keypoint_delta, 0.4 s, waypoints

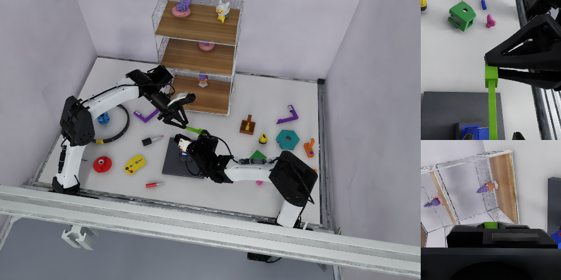R -15 1018 674, -6 32 94, -26 91 -33, 17. L -90 996 706, 70 59 -41, -20 -39 -90, 28. Camera 1202, 1 84 54, 100 -1 0

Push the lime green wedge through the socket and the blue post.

R500500500495516494504484506 L517509487501507511497503504
